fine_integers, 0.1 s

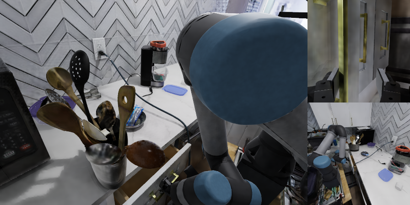R 217 302 -149, 44 -5 -90, -90 0 -44, 43. Camera 76 576 463, 56 -63 -53, -72 -69 6
21688,30152,-14918,-19735,19972,-5163,4268

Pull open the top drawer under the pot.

17969,30004,-14910,-19871,20110,-4827,4272
